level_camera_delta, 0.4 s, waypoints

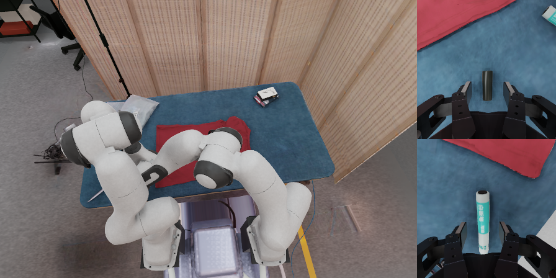R -382 1138 412, -18 98 -9, 47 0 -88, 45. L -421 1137 569, 28 95 -12, -37 0 -93, 44. Camera 1167, -1 86 51, 100 1 0

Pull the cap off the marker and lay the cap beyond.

R512438505500500500539 L492440501502500505540
